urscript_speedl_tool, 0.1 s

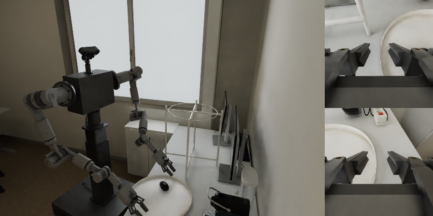R -112 1039 986, 68 65 -34, -44 0 -90, 45. L 80 1042 1386, 64 71 -29, -43 1 -90, 43. Base. Camera 1103, 0 34 94, 100 0 0

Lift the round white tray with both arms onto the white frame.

speedl(in_tool([0.000, 0.000, 0.000, 0.00, 0.00, 0.00]), a=5) # right
rq_move(103) # right
speedl(in_tool([0.006, 0.006, 0.000, 0.00, 0.00, 0.00]), a=5) # left
rq_move(105) # left
set_base([0.000, 0.000, 0.00])
